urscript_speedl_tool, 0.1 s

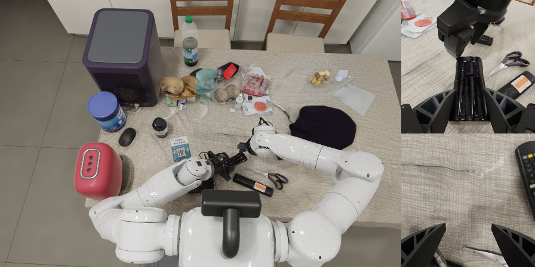R 230 1151 401, -1 98 20, 100 2 -2, 63. L 134 1126 339, 66 67 35, 54 -10 -83, 41. Camera 1234, 0 92 39, 100 0 0

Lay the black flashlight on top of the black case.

speedl(in_tool([0.148, -0.100, -0.046, 0.19, 0.64, -1.00]), a=5) # right
rq_move(76) # right
speedl(in_tool([0.154, 0.428, 0.045, -1.12, 0.46, -0.26]), a=5) # left
rq_move(173) # left
